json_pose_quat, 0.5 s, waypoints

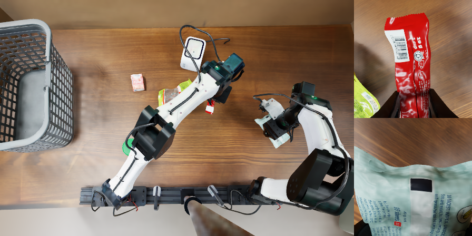R 237 -333 74, 0 2 -100, 53 -85 -2, 67. L 370 -111 96, 20 -12 -97, -48 -88 1, 26. Camera 26 33 893, 30 0 -95, -1 -100 0
{"right": {"position": [0.237, -0.333, 0.074], "rotation": [0.012, -0.962, -0.273, -0.005], "gripper": 0.067}, "left": {"position": [0.370, -0.111, 0.096], "rotation": [0.036, 0.963, -0.244, 0.113], "gripper": 0.026}}

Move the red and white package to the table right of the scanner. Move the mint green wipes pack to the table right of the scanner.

{"right": {"position": [0.232, -0.353, 0.033], "rotation": [0.007, -0.962, -0.273, 0.008], "gripper": 0.062}, "left": {"position": [0.370, -0.129, 0.035], "rotation": [0.029, 0.962, -0.250, 0.102], "gripper": 0.021}}
